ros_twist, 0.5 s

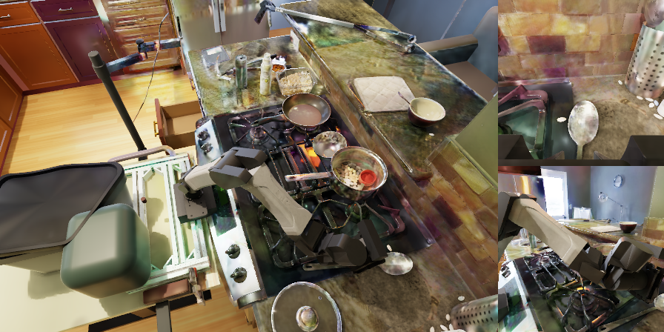R 456 -398 99, 93 -12 -33, -13 -99 2, 35. Camera 60 -525 865, 16 56 -81, 96 -28 0

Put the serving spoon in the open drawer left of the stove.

twist: {linear: {x: 0.001, y: -0.007, z: -0.055}, angular: {x: -0.01, y: -0.01, z: 0.02}}
gripper: {position: 0.034}
